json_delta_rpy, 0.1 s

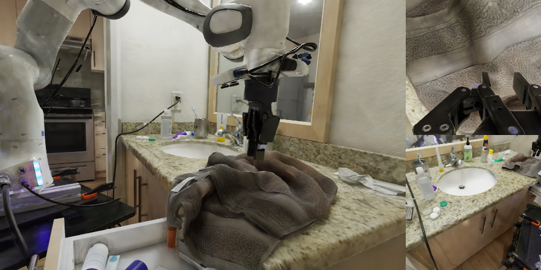R 615 245 96, -1 -3 -100, -73 69 -1, 35. Camera 813 -241 205, -57 81 -14, 81 58 4

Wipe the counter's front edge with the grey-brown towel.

{"arm": {"position": {"x": 0.0, "y": -0.1, "z": -3.0}}}
